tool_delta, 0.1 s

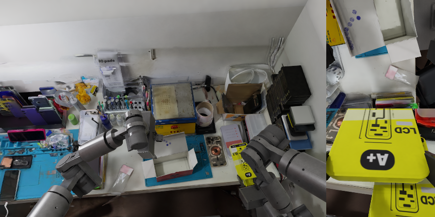R 366 1302 305, -18 59 79, 97 0 23, 86. L -62 1124 394, 18 98 0, -2 1 -100, 96. Camera 1379, -2 89 45, 100 2 0

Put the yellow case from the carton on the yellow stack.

R472519475496499502458 L500500500500500500500
